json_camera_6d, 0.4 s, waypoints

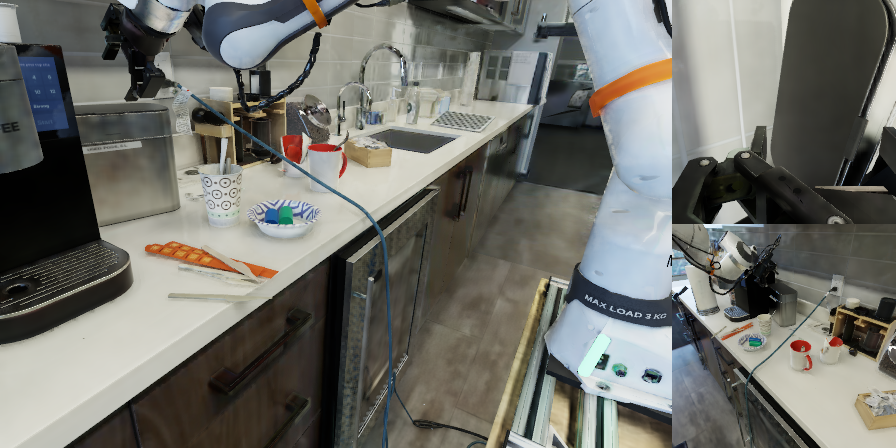R -392 -264 712, -67 38 64, 48 88 -2, 82. Camera 336, 5 -92 -40
{"arm": {"position": [-0.392, -0.264, 0.712], "rotation": [0.568, -0.298, 0.767, 0.483, 0.875, -0.018], "gripper": 0.082}}

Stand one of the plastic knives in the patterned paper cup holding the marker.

{"arm": {"position": [-0.383, -0.253, 0.711], "rotation": [0.571, -0.301, 0.763, 0.491, 0.871, -0.024], "gripper": 0.082}}
